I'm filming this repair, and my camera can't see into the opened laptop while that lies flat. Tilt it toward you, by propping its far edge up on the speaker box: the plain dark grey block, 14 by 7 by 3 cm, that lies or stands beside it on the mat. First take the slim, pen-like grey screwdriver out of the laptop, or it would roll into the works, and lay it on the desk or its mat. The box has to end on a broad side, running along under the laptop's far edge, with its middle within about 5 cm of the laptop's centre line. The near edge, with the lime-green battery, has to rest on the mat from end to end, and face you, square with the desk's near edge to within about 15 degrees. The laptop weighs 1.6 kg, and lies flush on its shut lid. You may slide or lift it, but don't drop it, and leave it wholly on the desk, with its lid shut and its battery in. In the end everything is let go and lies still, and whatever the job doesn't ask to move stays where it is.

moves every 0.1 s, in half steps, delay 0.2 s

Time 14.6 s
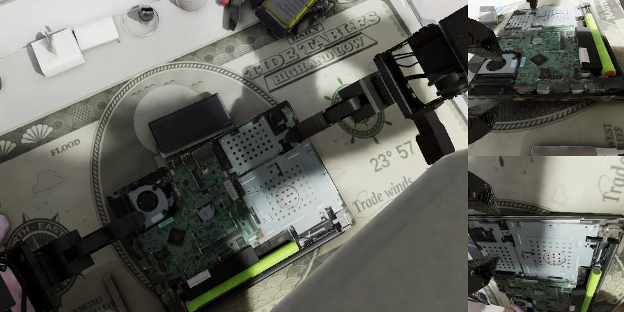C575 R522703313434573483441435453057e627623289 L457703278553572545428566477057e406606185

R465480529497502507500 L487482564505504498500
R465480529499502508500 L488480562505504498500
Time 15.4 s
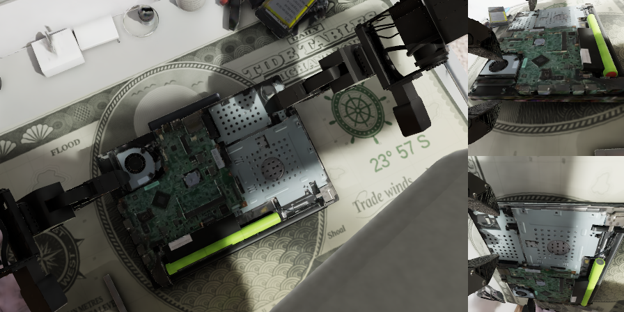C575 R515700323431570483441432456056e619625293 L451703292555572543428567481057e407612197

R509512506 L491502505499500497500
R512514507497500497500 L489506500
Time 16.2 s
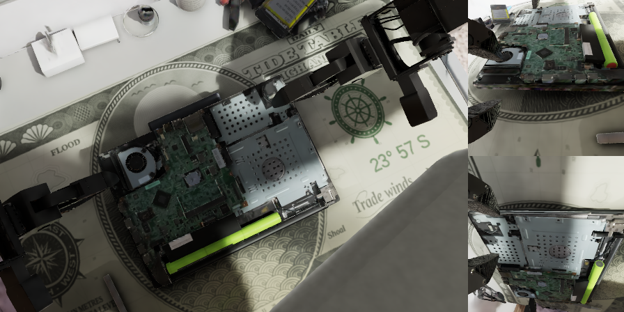C575 R517701325430569480442430458054e618625295 L447704292556571542429568480056e407612198

R515518506502500494500
R515516506502502494500
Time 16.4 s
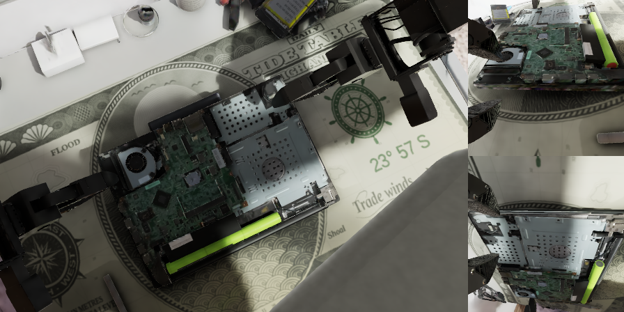C575 R517701325430569480443430458054e618625295 L447704292556571542429568480056e407612198

R515516506502502494500
R513518505502502494500
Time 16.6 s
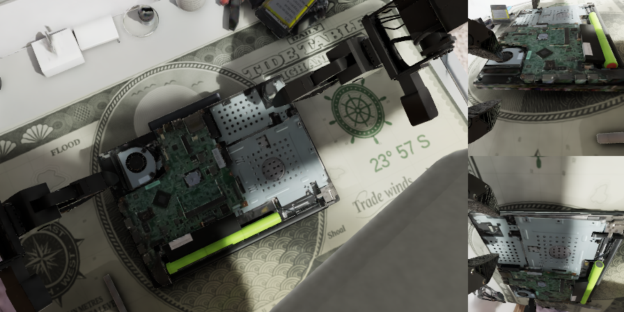C575 R518701325430569480442430458054e618624295 L447704292556571542429568480056e407612198

R513516505502500494500
R515516506502500494500
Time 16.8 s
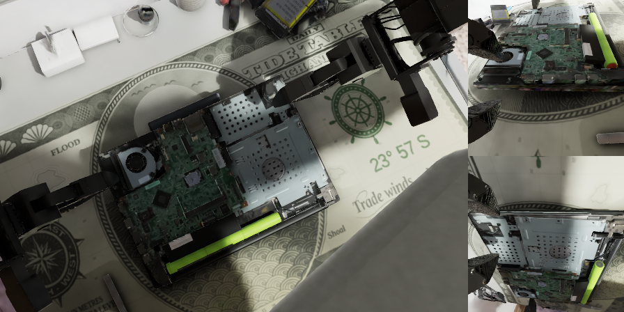C575 R518701325430569480442430458054e618624295 L447704291557571542430568480056e407612198

R513516505502502494500
R513516505502502494500
R513516505
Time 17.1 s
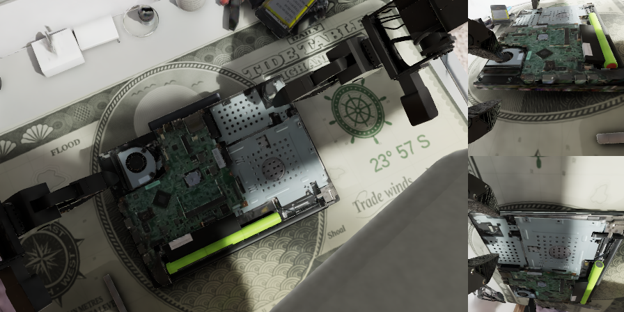C575 R518701325430569480442430458054e618624295 L447704291557571542430568480056e407612198

R520508508 L493492497
R528500511 L486484492
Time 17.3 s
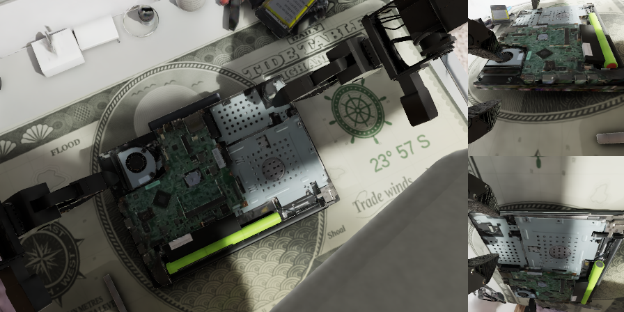C575 R518701325430569480442430458054e619624295 L447704291557571542430568480056e407612198

R540476518502500494507 L472460489498500499506
R538448517500500500507 L467440487501500498506
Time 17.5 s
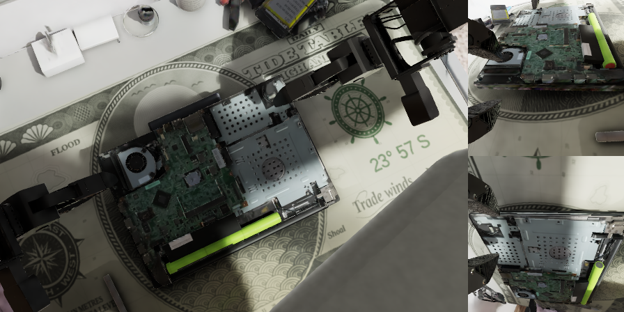C575 R521701326432571481440431458054e620623295 L445703290556571542429568480056e407611197

R537430526502500501521 L460424493502500501520
R535426520502500501518 L466422489502500501517
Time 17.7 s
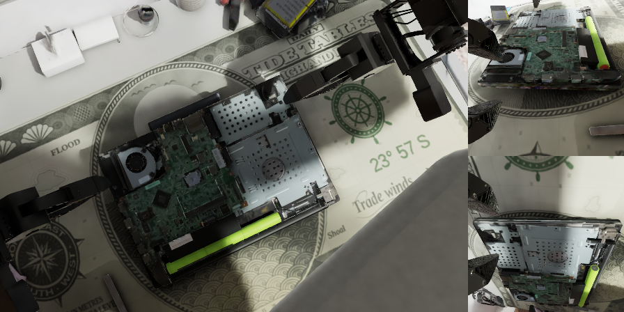C575 R524696327432571481441431458059e622621295 L442698289557571541430568479060e406608195

R521440517502500501519 L475436497502500501519
R517460511503500499511 L482458497502500501511
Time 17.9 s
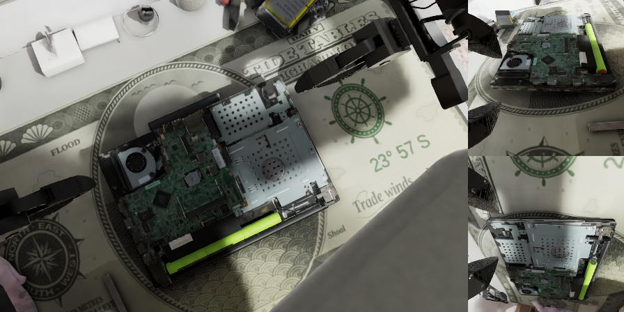C575 R528689329432570481441431458072e625617296 L439690287557571541430568479072e405604193

R507482503501500498506 L494478500502500501506
R504494501 L499490502
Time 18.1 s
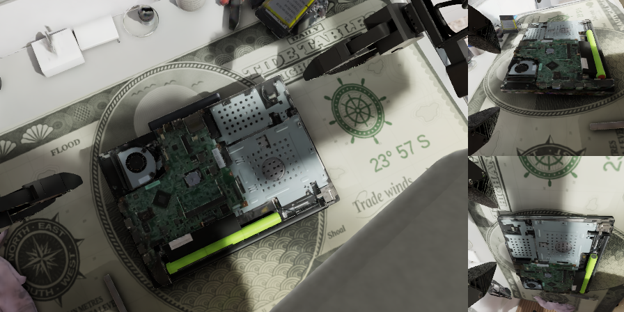C575 R529685330432571481441431458081e626615296 L437686286557571541430568479081e404602192

L504496501
L503498503
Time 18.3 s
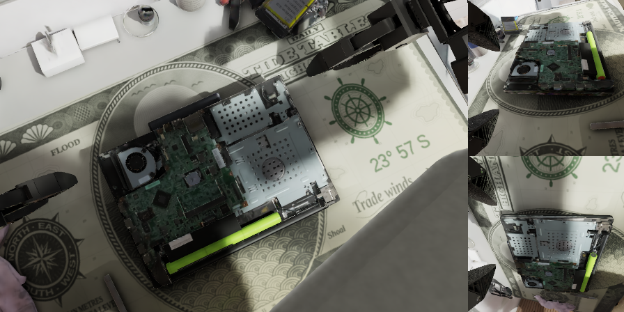C575 R530684330432571481440432458083e626614296 L436685286557571541429568479082e404601191

L501498503
hold
